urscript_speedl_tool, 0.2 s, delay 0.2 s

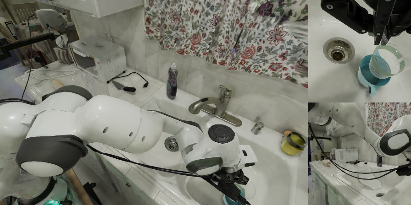R 327 682 231, 40 91 -5, 64 -32 -70, 7. Camera 687, 0 70 71, 100 0 0

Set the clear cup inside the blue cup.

speedl(in_tool([-0.002, 0.017, 0.027, 0.00, 0.00, 0.00]), a=5)
rq_move(232)
